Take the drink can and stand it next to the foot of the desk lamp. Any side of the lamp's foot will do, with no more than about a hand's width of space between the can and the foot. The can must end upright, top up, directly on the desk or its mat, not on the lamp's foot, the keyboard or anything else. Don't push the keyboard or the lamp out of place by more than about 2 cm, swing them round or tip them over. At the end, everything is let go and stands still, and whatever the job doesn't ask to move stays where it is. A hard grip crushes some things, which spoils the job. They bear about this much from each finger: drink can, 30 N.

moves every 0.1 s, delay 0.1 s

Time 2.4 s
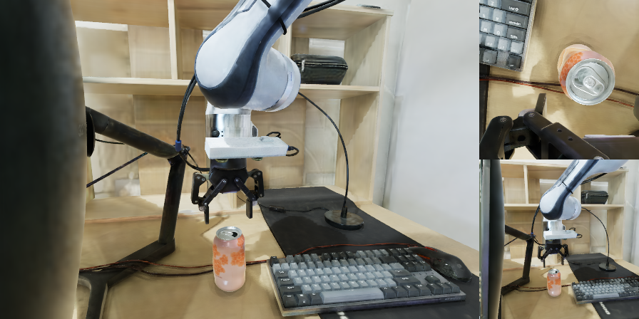C509 R499550357500600498405499470089e577429286

R499497505
R499498503
hold
hold
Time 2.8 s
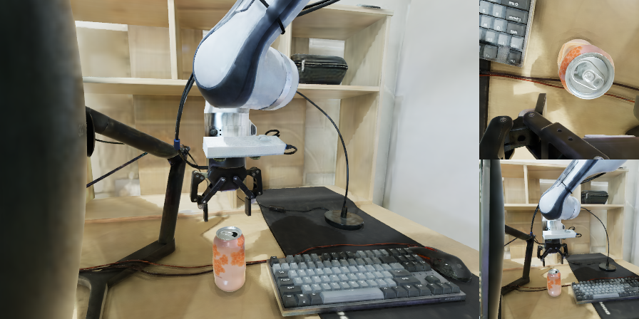C509 R498549358500600500405500470089e576429285

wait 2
R503501494
R504502488
R505506484
R506508481
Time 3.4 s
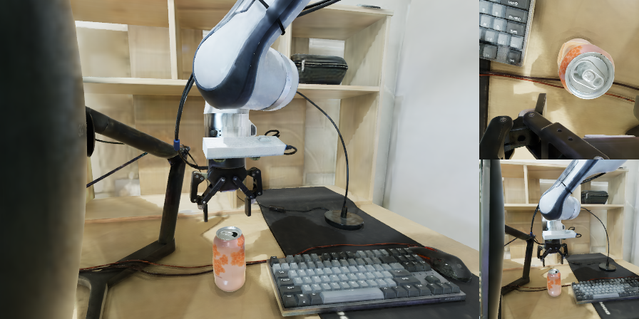C509 R498550358500600500404500470089e576429285

R506512484
R506515488
R506518492
R505521494
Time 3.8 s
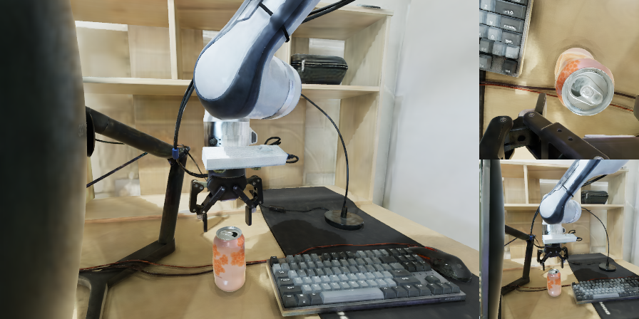C509 R498554355500600500404500470089e576429285

R504522496
R502521496
R501517497
R501513497
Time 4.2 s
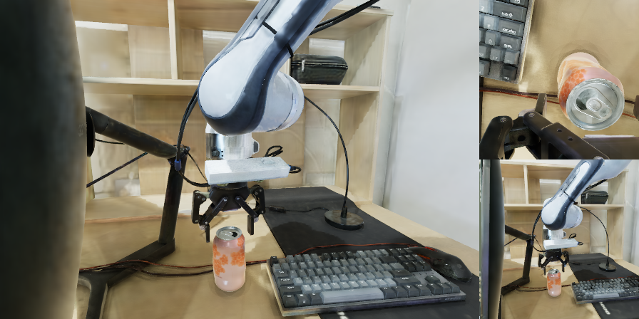C509 R499559354500600500404500470089e575430286

R500508497
R500505497
R500503497
R501503498
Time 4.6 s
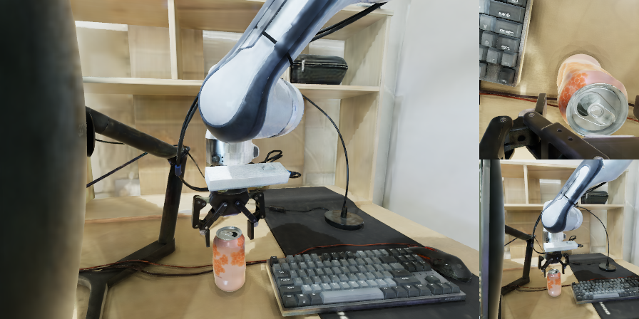C509 R499561354500600500405500470089e574431287

R501503498500499500477
R501503498500499500477
R501502498500499500480
R501501498500500500489
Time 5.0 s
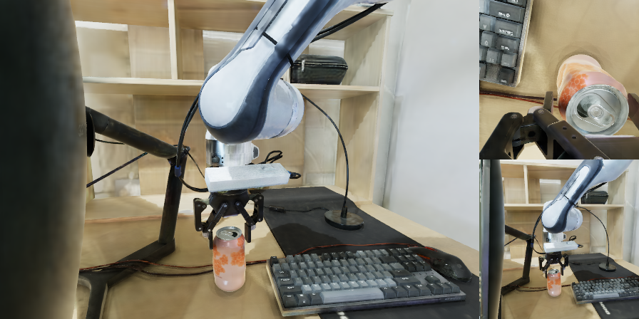C509 R499561354500600500405500470072e574431287

hold
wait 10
R501492499
R501485499
R501469499
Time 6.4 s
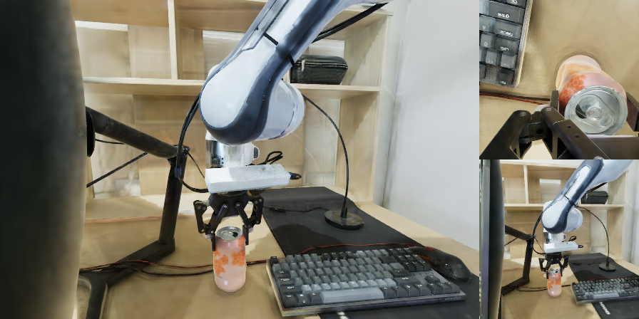C509 R499561353500600500405500470066e575431287

R500453500
R500446499
R501444497
R501459497
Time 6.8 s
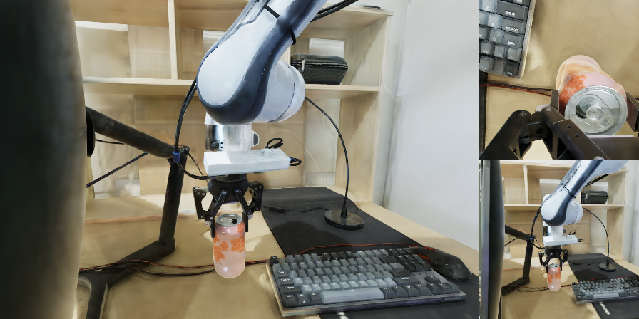C509 R499552354500600502404501471066e576428284

R502474497497499500500
R502487497496498500500
R501493497496498500500
R501494498496498500500
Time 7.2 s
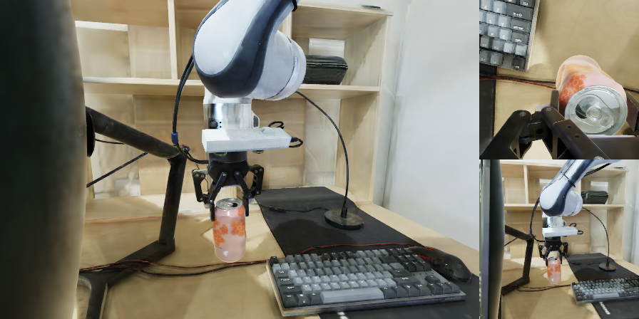C509 R499545354501600503404502471066e577425280

R500493498497498501500
R499493500497498501500
R498493501
R498494502
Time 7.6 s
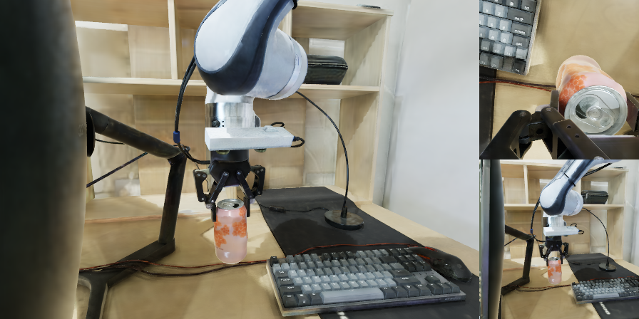C509 R500545353501600500405501470066e578424280

R498497501
hold
hold
hold
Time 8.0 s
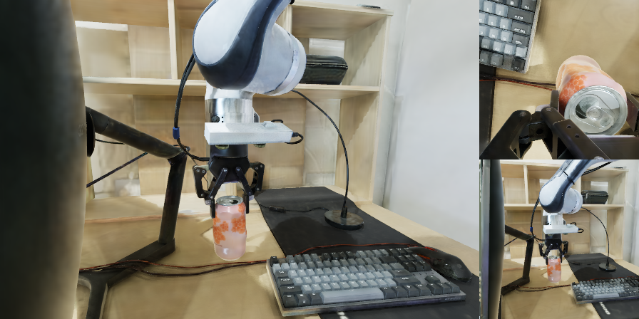C509 R499544353500600500405500469066e578424281

hold
R509500509
R519498518
R537496535
R550495549
R559495558
R561496560
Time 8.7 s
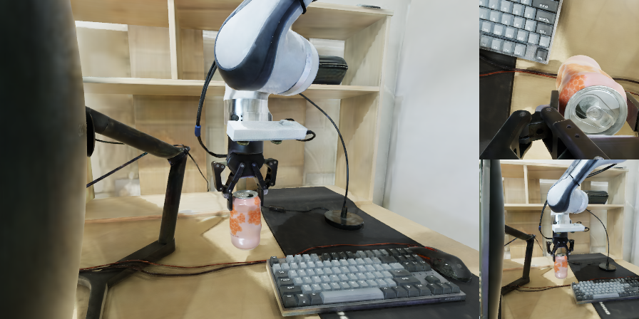C509 R510542363500600500405500469066e582425282

R559498559
R556502559500501500500
R553505560
R552508561
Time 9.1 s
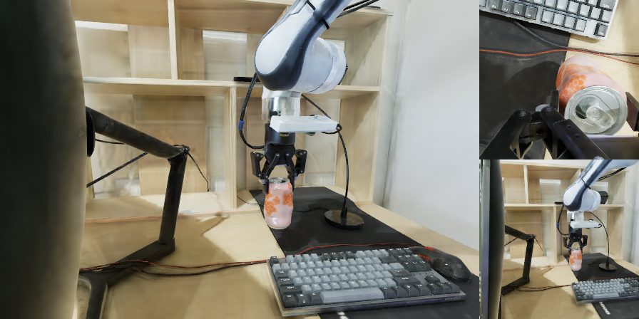C509 R531540380501600500405501470066e588426286

R552511562
R553512564
R553515565
R553518565
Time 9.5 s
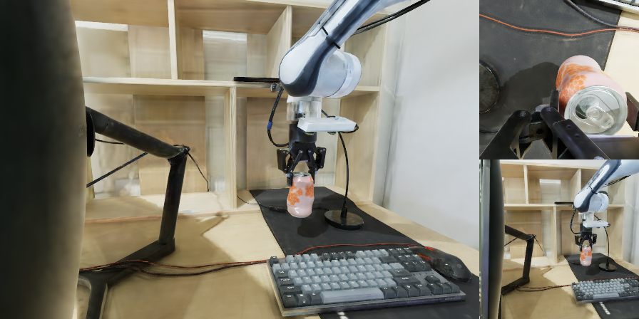C509 R550540397501600500404501471066e592431293

R546524560
R539529554
R524535540
R512538529
